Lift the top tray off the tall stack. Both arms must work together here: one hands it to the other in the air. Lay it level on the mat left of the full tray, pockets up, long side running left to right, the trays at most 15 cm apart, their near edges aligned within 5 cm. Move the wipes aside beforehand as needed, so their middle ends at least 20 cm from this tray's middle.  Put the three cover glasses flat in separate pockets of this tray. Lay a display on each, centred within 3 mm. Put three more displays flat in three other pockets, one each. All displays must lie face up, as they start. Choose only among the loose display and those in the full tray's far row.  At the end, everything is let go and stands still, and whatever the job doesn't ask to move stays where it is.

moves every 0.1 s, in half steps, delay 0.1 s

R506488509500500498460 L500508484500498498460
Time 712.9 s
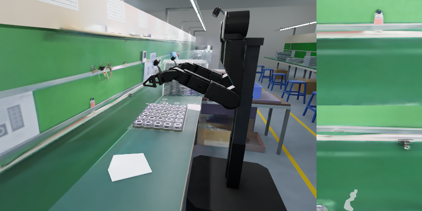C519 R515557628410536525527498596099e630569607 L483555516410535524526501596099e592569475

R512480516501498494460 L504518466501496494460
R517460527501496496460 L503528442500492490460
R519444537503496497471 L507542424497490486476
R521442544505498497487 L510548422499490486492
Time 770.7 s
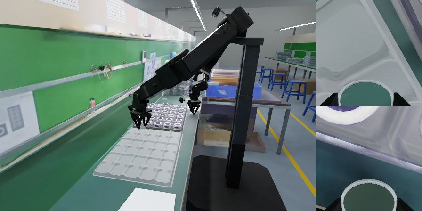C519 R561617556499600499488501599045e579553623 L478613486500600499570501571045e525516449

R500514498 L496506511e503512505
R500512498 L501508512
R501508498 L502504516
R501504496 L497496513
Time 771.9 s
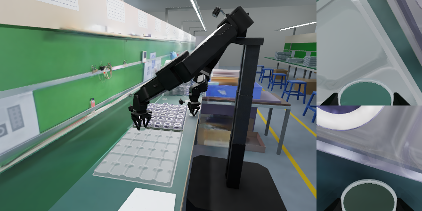C519 R561620556499600499488501599045e580554622 L478615487500600499571501571045e526517450

hold
hold
L500482500
L500466500
L502462500
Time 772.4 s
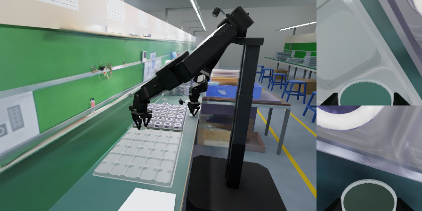C519 R561620556499600499488501599045e580554622 L479614489500600499572501570045e526517449

L499462486
L500482490
L499500496
L499508496
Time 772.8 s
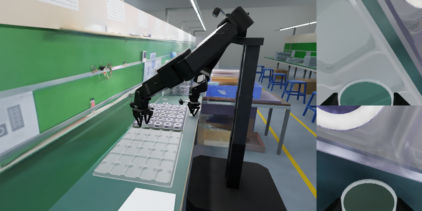C519 R561620556499600499488501599045e580554622 L480610488500600499572501570045e527515446

L502514491
L504518491
L506520492
L508520492
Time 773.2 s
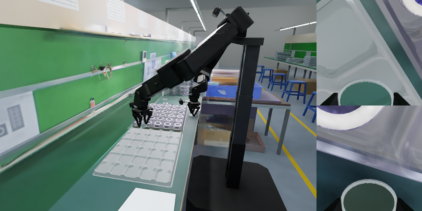C519 R561620556499600499488501599045e580554622 L478610488498600500571501570045e527515447

L510518489
L511516487
L509514487
L509512487
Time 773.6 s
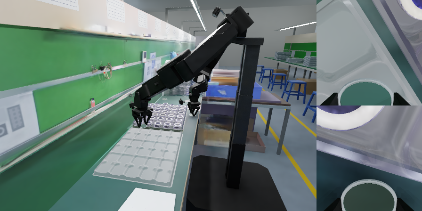C519 R561620556499600499488501599045e580554622 L479611489498600500571501570045e527516447

L509512487
L509512487
L508510490
L504506493
L501502498
hold
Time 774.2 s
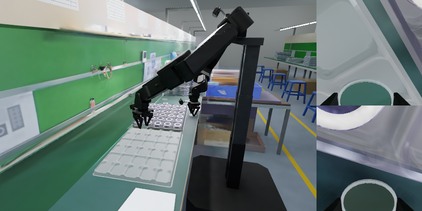C519 R561620556499600499488501599045e580554622 L480612487499600500571501570045e527516447

hold
L503504497
L505508497
L505510497
L503510497
L502510500
L503510503
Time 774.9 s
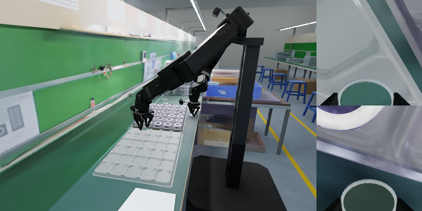C519 R561620556499600499488501599045e580554622 L480614486499600499571501571045e527517447

L505510503
L503510503
L502510501
L503510503
